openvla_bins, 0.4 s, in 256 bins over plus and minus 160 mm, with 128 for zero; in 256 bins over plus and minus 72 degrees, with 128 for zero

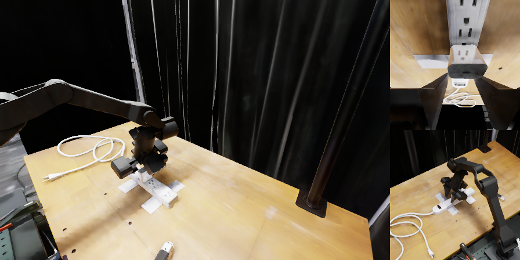R -203 138 583, -32 70 64, -63 34 -69, 48. Camera 438, 0 -90 -44

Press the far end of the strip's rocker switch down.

101 114 151 135 140 117 23
